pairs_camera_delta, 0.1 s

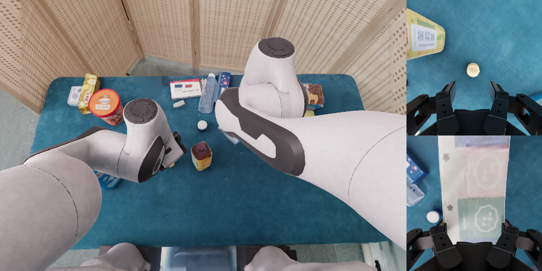R 129 -44 719, -3 38 92, 65 71 -27, 66. L -131 66 759, -1 36 93, -77 60 -24, 51. Camera 849, 1 -37 -93

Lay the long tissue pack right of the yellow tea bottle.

R: position x=+17 y=+37 z=-16 rotation rx=+1.0 ry=+5.0 rz=+8.7 grip=-38 | L: position x=+0 y=+0 z=+0 rotation rx=+0.0 ry=+0.0 rz=+0.0 grip=-1
